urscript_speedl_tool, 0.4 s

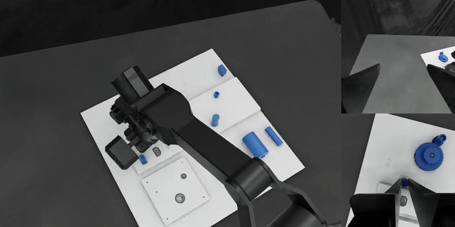R -68 714 297, -24 94 24, 71 0 71, 10. L -327 468 118, -19 63 75, 97 0 25, 86. Camera 759, -1 90 44, 100 1 0

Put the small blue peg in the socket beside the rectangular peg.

speedl(in_tool([-0.005, 0.001, 0.015, 0.00, 0.00, 0.00]), a=5) # right
rq_move(236) # right
speedl(in_tool([0.000, 0.000, 0.000, 0.00, 0.00, 0.00]), a=5) # left
rq_move(0) # left
